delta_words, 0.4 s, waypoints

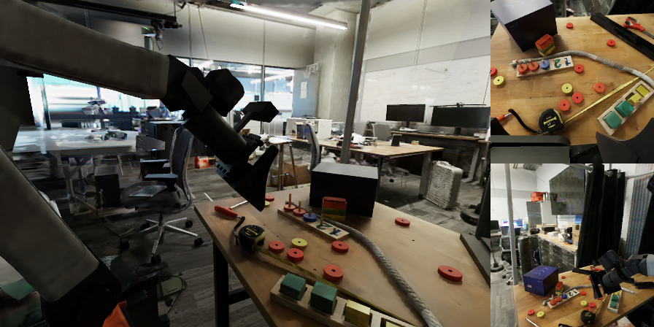R 13 172 451, 66 70 27, 36 1 -93, 74. Camera 316, 0 22 98, 100 -1 0

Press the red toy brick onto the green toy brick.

R left 2 up 9 near 5 tipaway 1 cw 1 tipright 2
